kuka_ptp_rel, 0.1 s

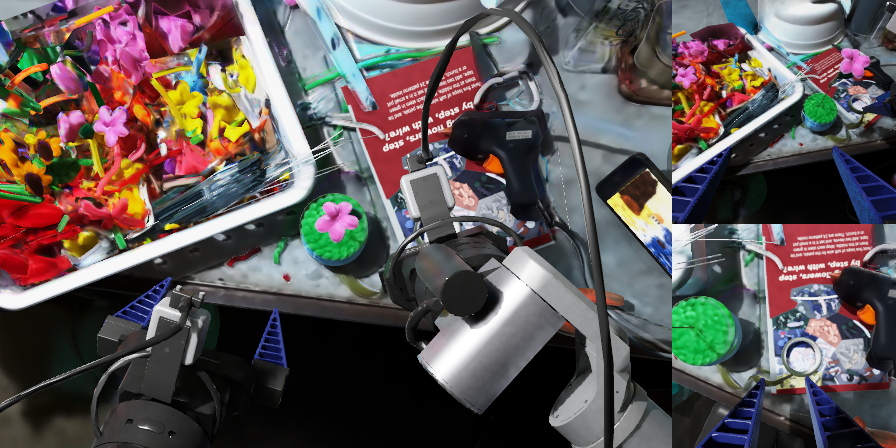R joints -28 -10 48 -95 -8 80 -58, 339 24 69, 38 19 -90, 45 -89 0, 42. L joints 49 17 -12 -140 11 28 93, 245 220 165, 80 -12 -59, -14 -99 1, 103. Camera 178 100 1062, 17 3 -98, 15 -99 0

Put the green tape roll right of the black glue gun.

R: PTP_REL {A1 -0.72, A2 0.86, A3 0.09, A4 3.54, A5 0.32, A6 -2.25, A7 -0.15}
R: GRIP(22.3)
